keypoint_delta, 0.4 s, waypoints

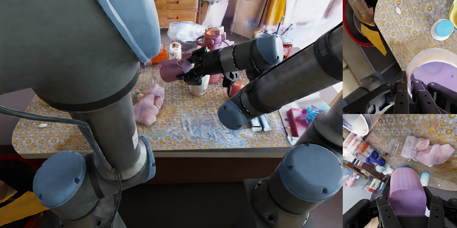R 32 438 621, -73 52 44, -28 37 -89, 59. L -323 401 551, -15 95 -28, 46 32 83, 6. Camera 657, -1 73 68, 100 1 0

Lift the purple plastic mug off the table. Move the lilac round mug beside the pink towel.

R484484538454422461474402539 L579500590499498495505502505
